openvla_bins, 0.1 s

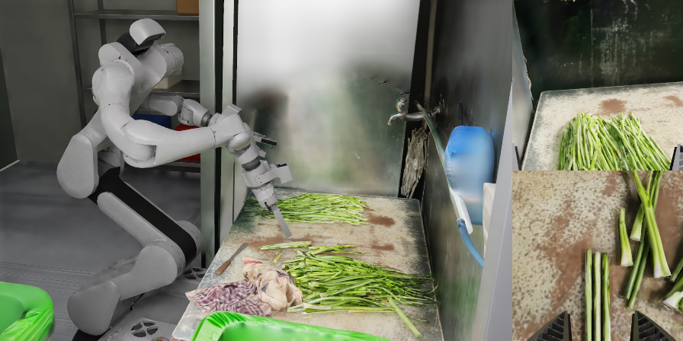R 91 182 1764, 42 82 38, 17 34 -93, 48. L 46 -81 2074, 89 42 -17, -33 34 -88, 118. Camera 840, 0 -94 -34

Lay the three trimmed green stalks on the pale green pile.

129 129 128 128 128 128 101 128 128 128 128 128 128 252
